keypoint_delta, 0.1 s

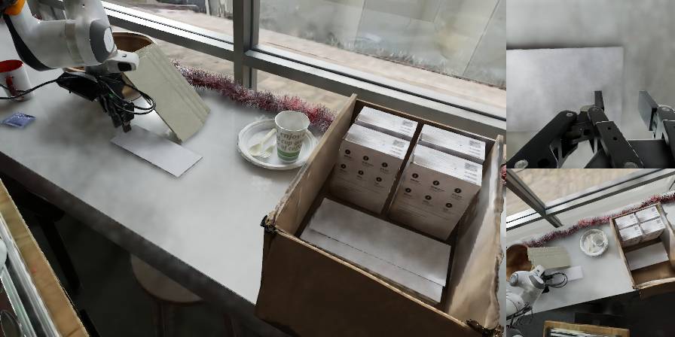R -359 575 798, 4 100 -4, -82 6 57, 39. Camera 603, 2 68 74, 100 -2 0

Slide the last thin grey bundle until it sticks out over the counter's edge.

R500504499504500498497500503
